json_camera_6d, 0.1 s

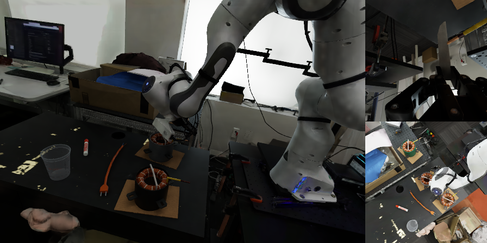R 49 50 839, 48 52 71, -55 -46 70, 19. Camera 572, 16 -88 -44
{"arm": {"position": [0.049, 0.050, 0.839], "rotation": [-0.687, 0.724, -0.065, -0.547, -0.456, 0.702], "gripper": 0.019}}

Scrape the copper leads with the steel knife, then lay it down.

{"arm": {"position": [0.063, 0.047, 0.849], "rotation": [-0.686, 0.722, -0.090, -0.563, -0.449, 0.693], "gripper": 0.000}}
